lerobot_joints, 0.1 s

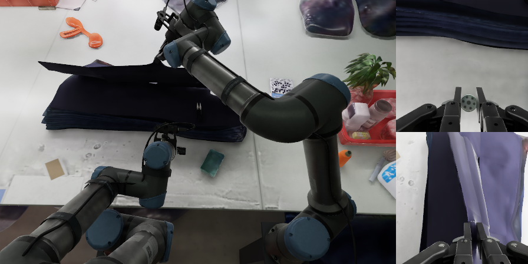R joints -50 -126 -61 -59 120 -39, 637 215 313, -4 61 -79, 99 -8 -10, 9. L joints -97 -69 -155 -16 93 -7, 328 146 123, 50 0 -87, -1 -100 0, 18. Camera -110 28 1009, 51 1 -86, 4 -100 1
{"right_j1.pos": -50.3, "right_j2.pos": -125.7, "right_j3.pos": -60.9, "right_j4.pos": -59.1, "right_j5.pos": 119.9, "right_j6.pos": -38.5, "right_grip.pos": 10, "left_j1.pos": -97.1, "left_j2.pos": -69.0, "left_j3.pos": -155.4, "left_j4.pos": -15.7, "left_j5.pos": 93.5, "left_j6.pos": -6.8, "left_grip.pos": 21}

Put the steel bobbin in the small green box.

{"right_j1.pos": -50.3, "right_j2.pos": -125.7, "right_j3.pos": -60.9, "right_j4.pos": -59.1, "right_j5.pos": 119.9, "right_j6.pos": -38.5, "right_grip.pos": 0, "left_j1.pos": -115.4, "left_j2.pos": -77.9, "left_j3.pos": -153.0, "left_j4.pos": -11.5, "left_j5.pos": 102.3, "left_j6.pos": -23.0, "left_grip.pos": 0}
